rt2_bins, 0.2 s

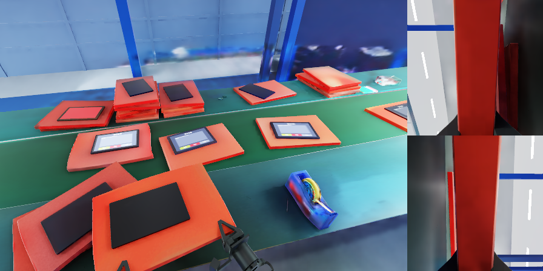R 498 3 104, 84 54 3, -3 0 100, 17. L 376 286 104, 98 19 1, 0 2 -100, 16. Base. Camera 154 57 750, 79 1 -62, 0 -100 -1

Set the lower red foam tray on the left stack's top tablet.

0 142 163 128 127 128 142 254 127 156 127 126 128 142 255 128 128 128
